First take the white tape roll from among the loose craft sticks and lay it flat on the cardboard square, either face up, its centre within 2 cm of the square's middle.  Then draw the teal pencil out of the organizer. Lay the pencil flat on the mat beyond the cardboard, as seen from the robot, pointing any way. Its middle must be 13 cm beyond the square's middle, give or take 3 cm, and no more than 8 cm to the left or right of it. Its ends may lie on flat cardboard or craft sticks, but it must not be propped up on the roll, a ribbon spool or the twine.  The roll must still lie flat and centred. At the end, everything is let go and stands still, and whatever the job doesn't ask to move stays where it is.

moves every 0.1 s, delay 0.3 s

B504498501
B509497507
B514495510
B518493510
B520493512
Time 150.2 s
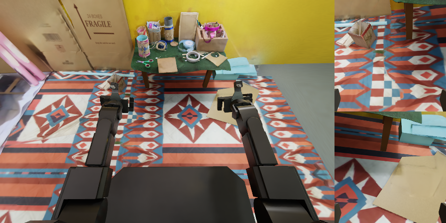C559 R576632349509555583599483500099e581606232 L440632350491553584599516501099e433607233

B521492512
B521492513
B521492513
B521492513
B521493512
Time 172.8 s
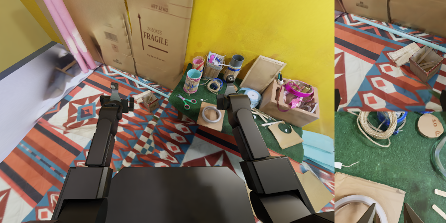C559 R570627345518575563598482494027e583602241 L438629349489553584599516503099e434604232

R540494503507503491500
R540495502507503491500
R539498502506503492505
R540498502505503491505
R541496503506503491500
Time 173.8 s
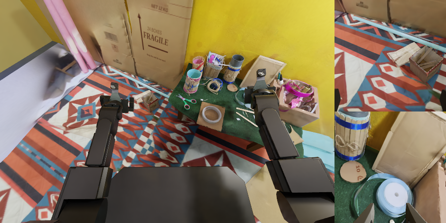C559 R604615354536545582591463480031e598597239 L438629349489553584599516503099e434604232

R540494518506503493500
R538496519505502494500
R527500512502502496500
R522502510501502497500
R519501512502502498500
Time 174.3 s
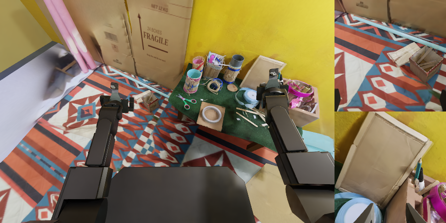C559 R620614361542530585586456474031e602594242 L438629349489553584599516503099e434604232

R520500513502502498500
R518498511502501498500
R514500505
R512500505
R510498507501501499500
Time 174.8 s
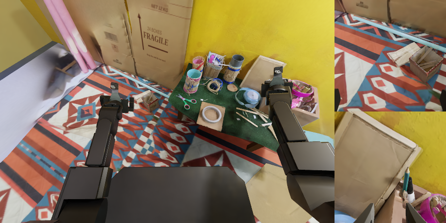C559 R627615366544526586584454471031e603592248 L438629349489553584599516503099e434604232

R511496508
R511497507
R511498506501501498500
R511498507
R508498506
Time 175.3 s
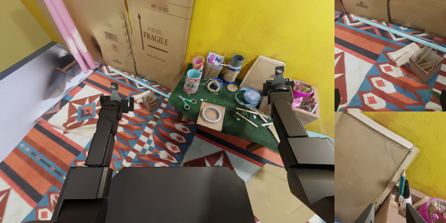C559 R630616368545525586583453471031e604591251 L438629349489553584599516503099e434604232

R505497504
R504496502
R503496502
R503496502
R503496502
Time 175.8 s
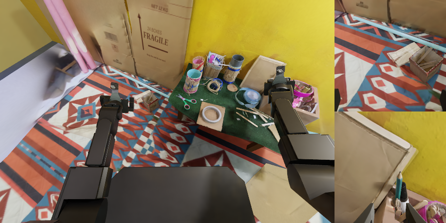C559 R632616369545525586583452470031e604590252 L438629349489553584599516503099e434604232

R502497501
hold
hold
hold
R504501506
R508503511
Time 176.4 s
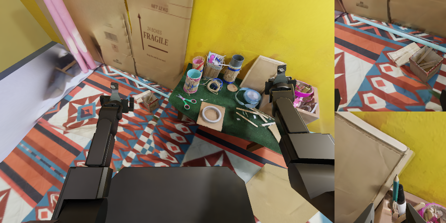C559 R633615369546524586582452469031e604589254 L438629349489553584599516503099e434604232

R511503514
R511504512
R509506508499501501500
R506507506
R504506506
R504505506
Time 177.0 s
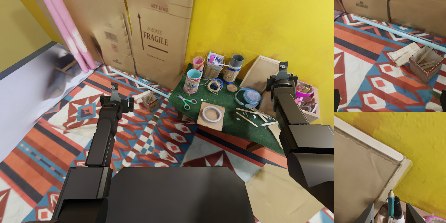C559 R637615375546523586582453468031e605587259 L438629349489553584599516503099e434604232

R502503504
R502503503
R502504504
R503503505
R501502504
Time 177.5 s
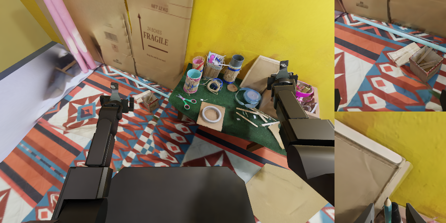C559 R640617377546523585582453468031e605585263 L438629349489553584599516503099e434604232

R500502501
R499502500
R498502500
R498501500
R499502500
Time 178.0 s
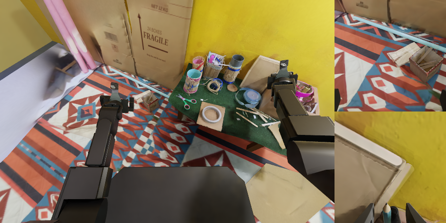C559 R641617379547524585582453468031e604583265 L438629349489553584599516503099e434604232

hold
hold
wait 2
R500499500500500500468
R500499500500500500468
R499499500501500499482
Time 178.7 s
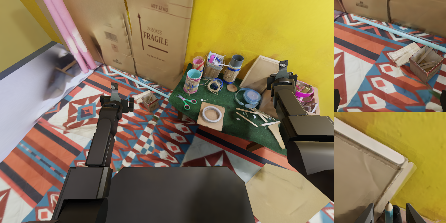C559 R640618379546524585582453469031e604583265 L438629349489553584599516503099e434604232

hold
hold
hold
R496494501
R492487502
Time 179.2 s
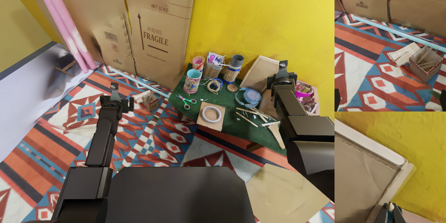C559 R640617379546523586582452468004e604583265 L438629349489553584599516503099e434604232

R486476505
R482470505
R478465503
R476462503
R474457505
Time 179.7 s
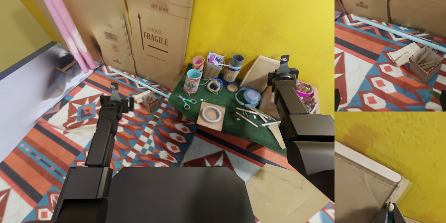C559 R637609381547524585582453467004e604584265 L438629349489553584599516503099e434604232

R475456505
R480464504
R485472504
R492485502
R495491502
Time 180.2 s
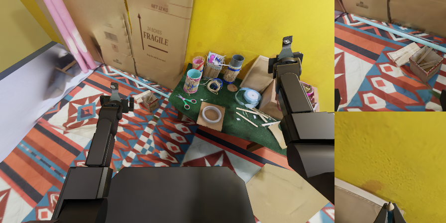C559 R627592383547525585582453468004e604584265 L438629349489553584599516503099e434604232

R498494502
R498495502
R498495502
R498495502
R498496501
R498498501
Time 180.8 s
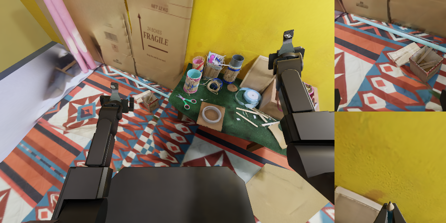C559 R626589383547524585582453468004e604584265 L438629349489553584599516503099e434604232

hold
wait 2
R494500498497498499496
R488499495494496498496
R479495490491492495496
R476496485488490492496
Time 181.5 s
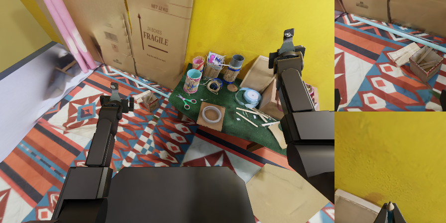C559 R624589383546525585582452470004e605583265 L438629349489553584599516503099e434604232

R473502481487489491496
R471509481486489491496
R470513483486489492496
R471514485486489492496
R472519487486489492496
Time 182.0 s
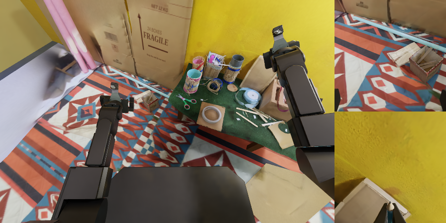C559 R610587379535538586579439494004e609581263 L438629349489553584599516503099e434604232

R473523488486490493496
R474524489486490493496
R473523491486490494496
R474519493487490494496
R475516495488490494496
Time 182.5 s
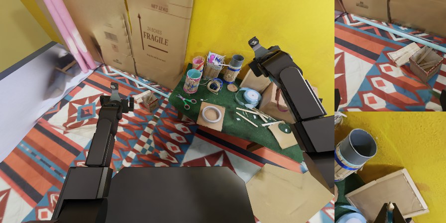C559 R595596373526554580568431525004e612579263 L438629349489553584599516503099e434604232

R473519494487490494496
R472521494486491494496
R472522495486491494496
R467523496487490495496
R465525494486490496496
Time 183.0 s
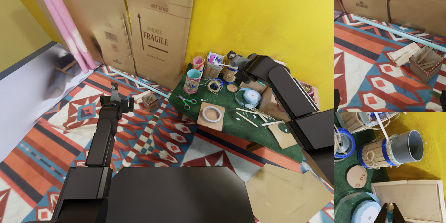C559 R583604369522568569551431552004e610577268 L438629349489553584599516503099e434604232

R467525494485490496496
R469525495486491495496
R471526496487492495496
R472531494487492496496
R475534494488492496496
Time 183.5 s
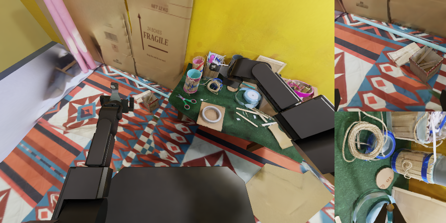C559 R569614367521580556532440574004e605575276 L438629349489553584599516503099e434604232

R480536495489493497496
R483536496490494496496
R488537496491496496496
R490537496492497497496
R495526496494499498496
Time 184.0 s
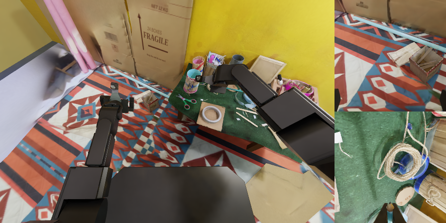C559 R559629364521587544516453587004e597575283 L438629349489553584599516503099e434604232

R498522497496499499496
R497520500497499500496
R497521498497499499496
R495518498497499499496
R496512497
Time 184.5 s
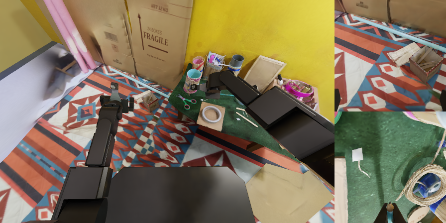C559 R558641364522590538510459591004e591575287 L438629349489553584599516503099e434604232

R497509499
R496509500
R496510499
R495510498498499500496
R496510499
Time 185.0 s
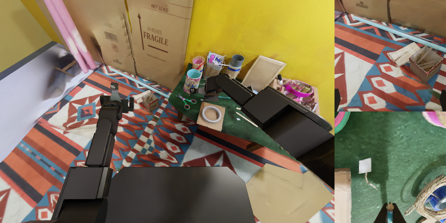C559 R557646364523590537509460591004e589574289 L438629349489553584599516503099e434604232

R497510499
R496508498
R496506496
R496506496
R496506496
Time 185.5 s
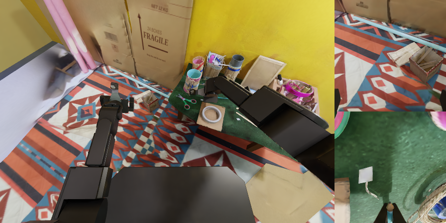C559 R557649364523590537508461592004e587574290 L438629349489553584599516503099e434604232

R496505496
R496506496
R496505496
R497504497
R497502498
R498501498
R499501499
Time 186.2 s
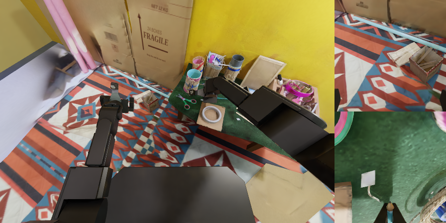C559 R557650364523590536508461592004e586574290 L438629349489553584599516503099e434604232

hold
hold
R500501499499500500514
R500501499499500500514
R500500500500500499512
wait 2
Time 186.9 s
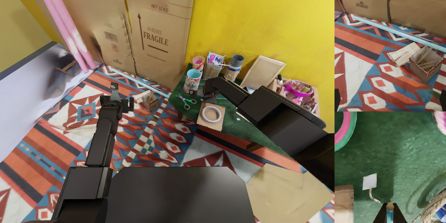C559 R556650364523591536508462592015e586574290 L438629349489553584599516503099e434604232

hold
hold
R500490499
R500481498
R503464497504500502500
R512453495507501501500
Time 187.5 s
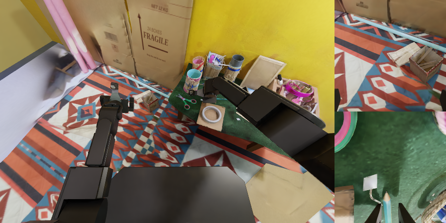C559 R557650363525591535507463593017e587574289 L438629349489553584599516503099e434604232

R522450492511501500500
R519450492513501500500
R512460492511500501500
R509470495508500501500
R509485496504501500500
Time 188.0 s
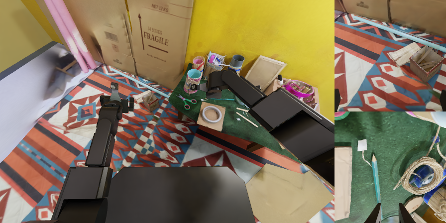C559 R558630360525586544506453588017e595575284 L438629349489553584599516503099e434604232

R510495497
R511500497
R512501498
R512500498
R509500498
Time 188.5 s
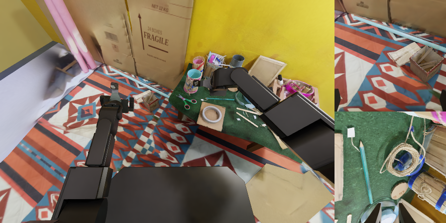C559 R558622359523583551506447585017e600576280 L438629349489553584599516503099e434604232

R504500499
hold
hold
hold
hold
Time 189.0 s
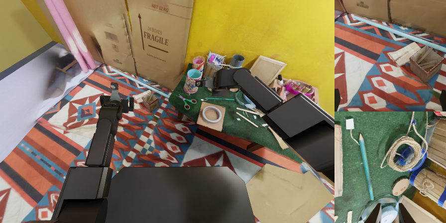C559 R560622359524583550507447584017e601576279 L438629349489553584599516503099e434604232

hold
hold
hold
hold
hold
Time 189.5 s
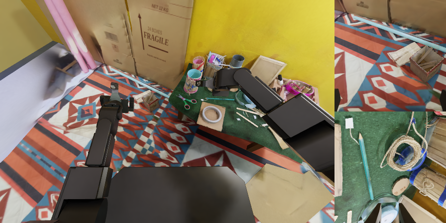C559 R561622359524583550507447584017e602575279 L438629349489553584599516503099e434604232

hold
hold
hold
hold
hold
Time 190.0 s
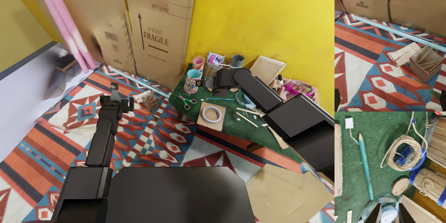C559 R561622359524583550507447584017e602575279 L438629349489553584599516503099e434604232

done
